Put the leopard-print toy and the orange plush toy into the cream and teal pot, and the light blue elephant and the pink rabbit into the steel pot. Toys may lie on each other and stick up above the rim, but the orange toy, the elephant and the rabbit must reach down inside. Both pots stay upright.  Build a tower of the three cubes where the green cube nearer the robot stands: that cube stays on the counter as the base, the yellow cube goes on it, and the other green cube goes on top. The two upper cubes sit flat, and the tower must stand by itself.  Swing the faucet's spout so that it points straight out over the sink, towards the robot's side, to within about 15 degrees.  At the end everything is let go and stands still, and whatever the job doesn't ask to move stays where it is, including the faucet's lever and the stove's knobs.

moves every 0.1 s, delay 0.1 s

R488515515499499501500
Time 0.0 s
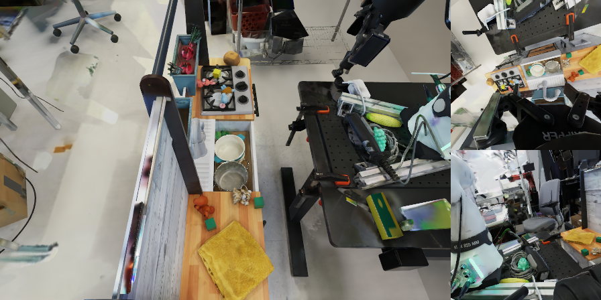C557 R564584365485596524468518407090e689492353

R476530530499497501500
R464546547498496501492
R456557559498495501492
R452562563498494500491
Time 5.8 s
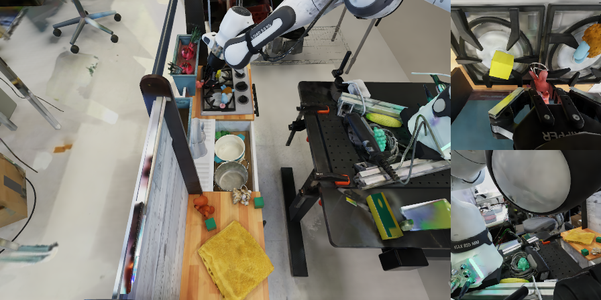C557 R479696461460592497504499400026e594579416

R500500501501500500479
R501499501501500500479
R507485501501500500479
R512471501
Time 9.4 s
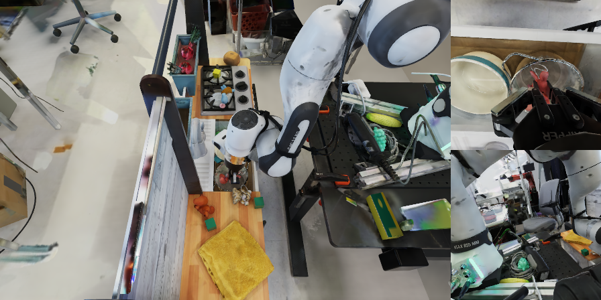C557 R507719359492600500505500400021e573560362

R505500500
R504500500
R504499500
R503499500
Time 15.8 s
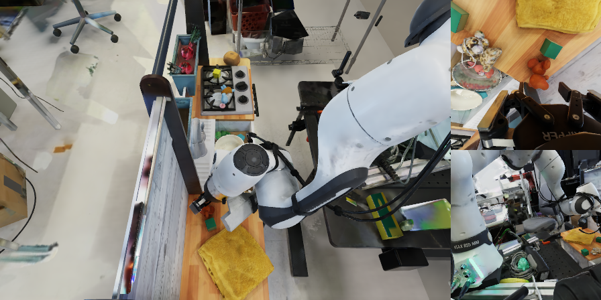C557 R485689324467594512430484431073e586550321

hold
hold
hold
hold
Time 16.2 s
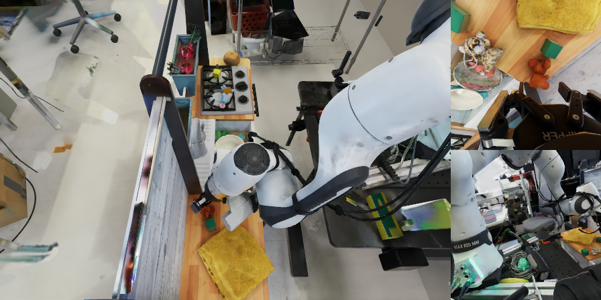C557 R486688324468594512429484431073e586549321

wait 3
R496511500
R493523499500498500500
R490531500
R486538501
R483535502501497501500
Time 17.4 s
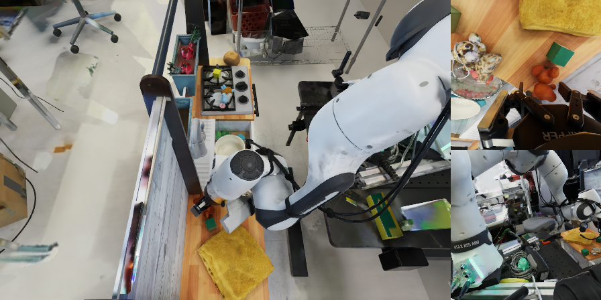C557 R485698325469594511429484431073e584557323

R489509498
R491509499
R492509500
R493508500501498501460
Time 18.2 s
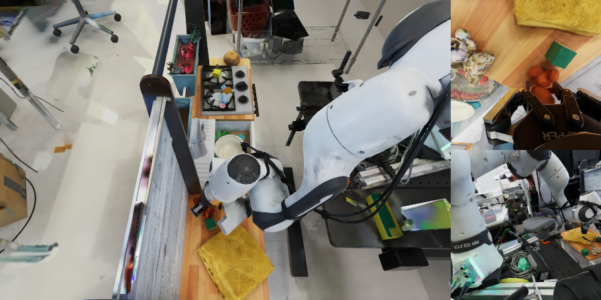C557 R482701325467594510431484430046e583562324

R500496499500500500460
R502497500500500500463
R502497500500500500463
R506483501500500500463
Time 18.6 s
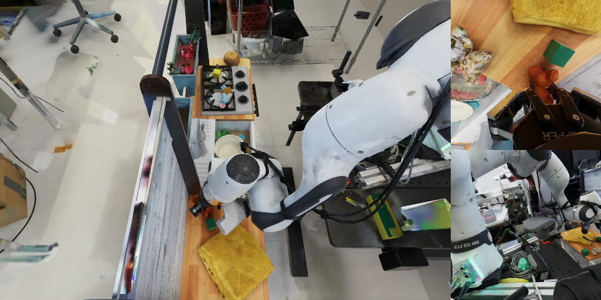C557 R482700324467594510431483429037e583561324

R509469501
R526452511500497498490
R544439521499495496490
R559444542498490493490
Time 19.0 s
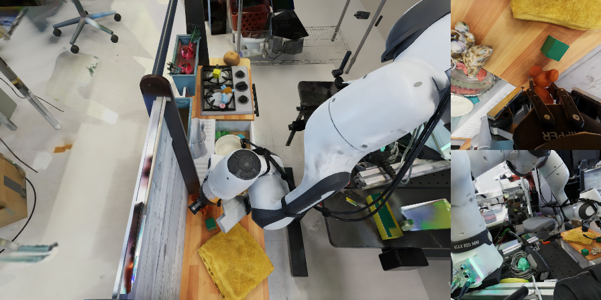C557 R482695326466593510432483429037e583556325

R568453556497487491490
R562469573496483489490
R552481582495481489490
R539491585495480489490
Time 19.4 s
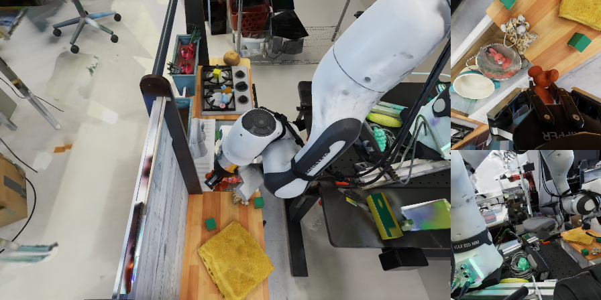C557 R494685343472596505440487421037e582538340

R529498585495479490490
R524505581496479490490
R521509577497479489490
R516523563497481490490
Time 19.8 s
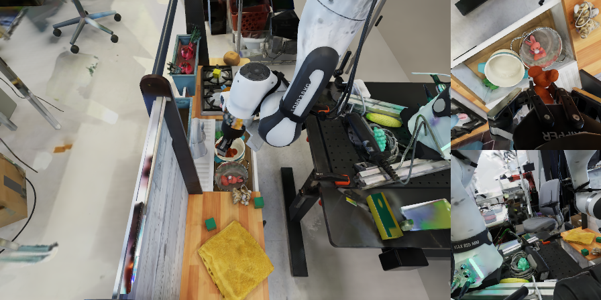C557 R502686372481598498456490411037e580534368

R510536551498484491490
R504552527498489494490
R501565509498493496490e487559519
R499572495498496498490
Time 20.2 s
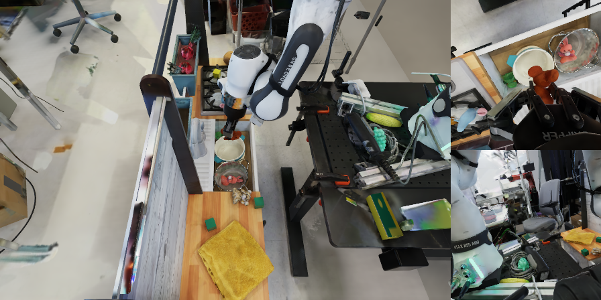C557 R506693391489599496469492405037e580539383

R497573491498498498490
R495563493
R492553495
R492535497
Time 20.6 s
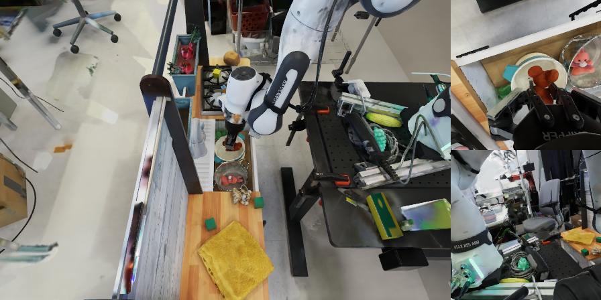C557 R507714390493600494471492405037e577556386

R492521497
R493510496
R495505496
R497503495
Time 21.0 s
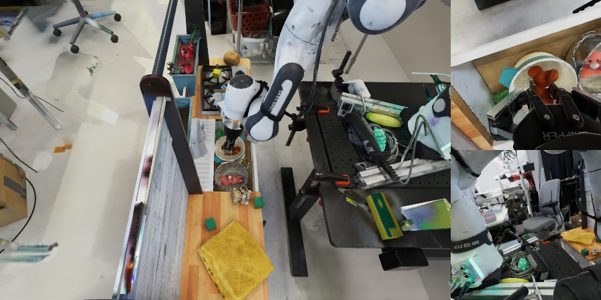C557 R505718390492599494471492405037e576562386

R499503495
R501504496
R501504497
R501502499
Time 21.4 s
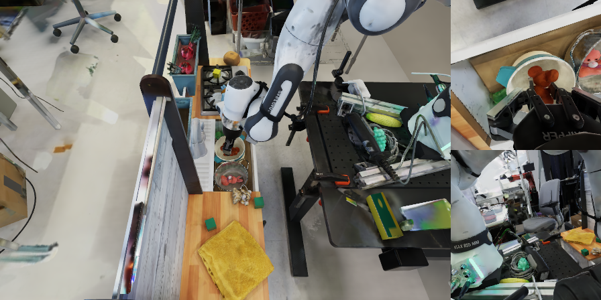C557 R505718389492599493471491405037e576562386

hold
hold
hold
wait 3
R500499500500500500523
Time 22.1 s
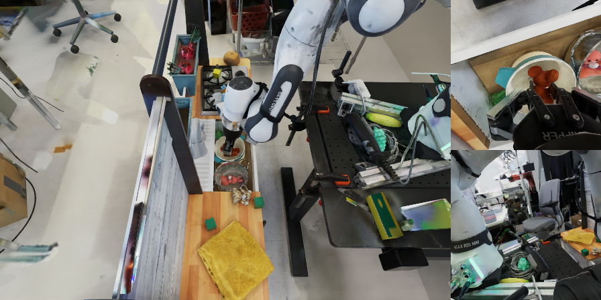C557 R505719389492599493471491405036e576563386

R500499500500500500523
R500499500500500500523
R500498500500500500516
R500484500500500500508
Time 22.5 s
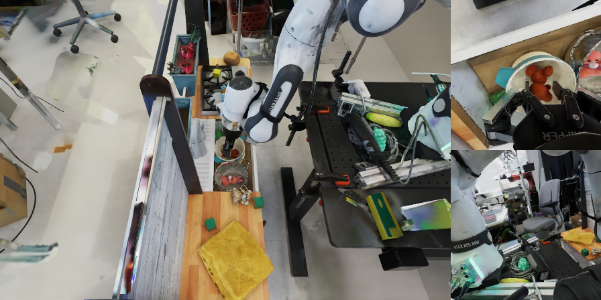C557 R505719389492599493471491405056e576563386

R500469500
R501444500
R505423499
R510409500500498499500
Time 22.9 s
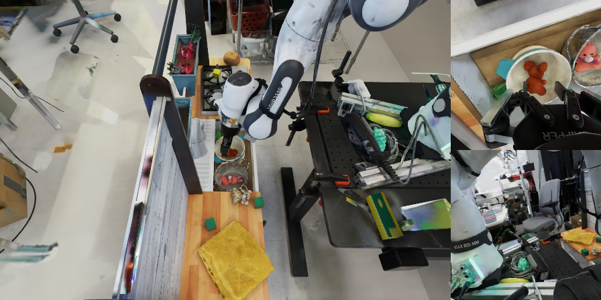C557 R502710390489599494472491404060e577555385

R515402502500496499500
R520406516501486501500
R522412529502476503500
R523430543502467506500
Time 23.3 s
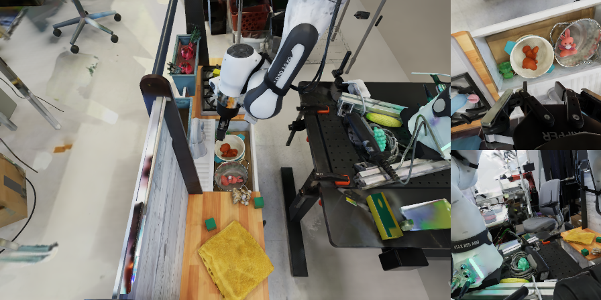C557 R499688392485599495480492402060e582539387

R523445552502462508500
R521464554501459510500
R516477553499457511500
R511491551497456512500
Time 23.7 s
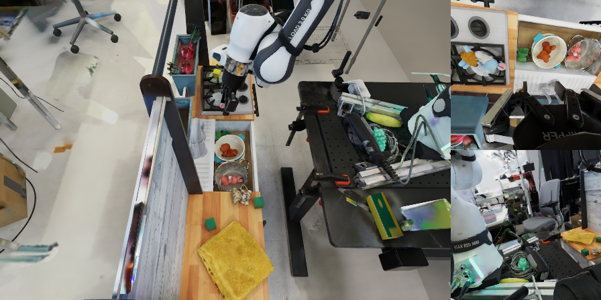C557 R501672408478597491518495402060e594528402

R506502549496456513500
R500517549493456513500
R494530550491457514500
R489536547490461513500
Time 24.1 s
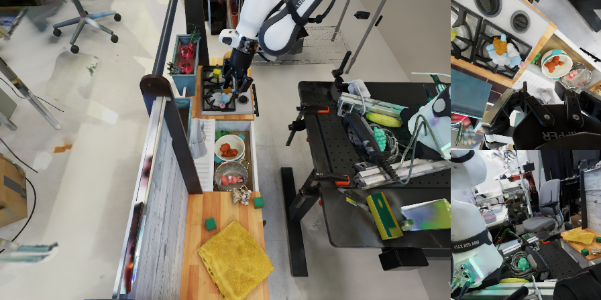C557 R506671424475594478560497420060e608535422

R485538544489464513500
R484534534490471510500
R484528526491477508500
R486519515494486505500
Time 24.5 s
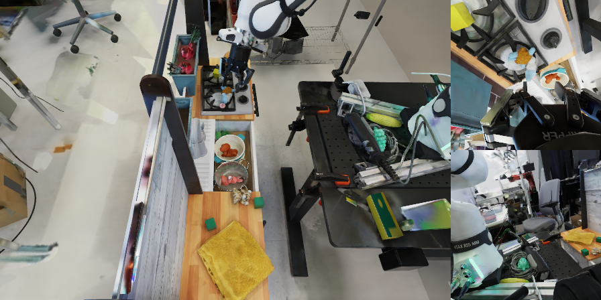C557 R506680437477589461584499446060e615554433

R488511507496492503500
R491505502498496502500
R493501499
R495500498
